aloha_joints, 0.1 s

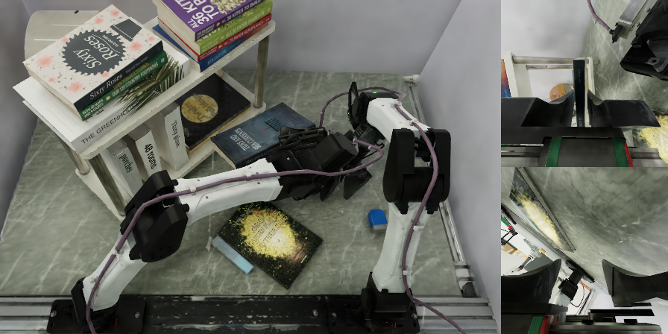R joints 1 121 89 -79 -26 -30, 284 -241 64, -32 44 -84, 34 -77 -53, 86. L joints -65 128 113 -27 -53 36, 362 -111 200, 91 -6 -40, -40 -29 -87, 22. Camera -180 6 957, 52 -4 -86, -1 -100 4
[-1.129, 2.229, 1.964, -0.473, -0.933, 0.636, 0.26, 0.023, 2.111, 1.554, -1.371, -0.448, -0.522, 1.00]

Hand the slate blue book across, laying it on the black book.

[-1.120, 2.236, 1.963, -0.533, -1.003, 0.611, 0.13, 0.023, 2.106, 1.558, -1.369, -0.450, -0.521, 1.00]
